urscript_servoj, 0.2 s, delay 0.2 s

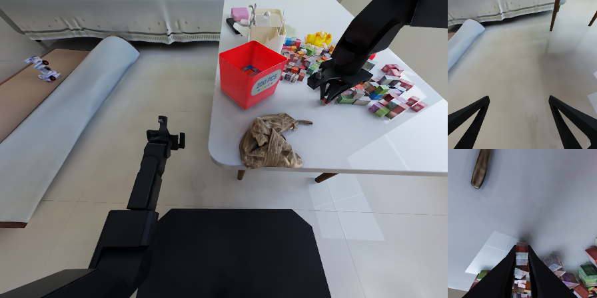R joints -100 42 111 -78 -54 76 47, 574 -284 24, 0 -9 -100, 92 39 -3, 19. L joints 5 -10 -1 87 1 0 -34, 602 270 -195, 84 7 -53, -1 -99 -15, 99. Torso joints 280. Base. Camera 220 24 320, 51 1 -86, 0 -100 -1
servoj([-1.7463, 0.7367, 1.9404, -1.3593, -0.9479, 1.3181, 0.8236]) # right
rq_move(207) # right
servoj([0.0814, -0.1660, -0.0152, 1.5159, 0.0196, -0.0032, -0.5896]) # left
rq_move(3) # left
set_torso([0.280])
set_base([0.000, 0.000, 0.0000])

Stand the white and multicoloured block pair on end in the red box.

servoj([-1.7278, 0.8217, 1.8354, -1.2993, -0.9459, 1.3542, 0.6000]) # right
rq_move(221) # right
set_base([0.000, 0.000, -0.0002])
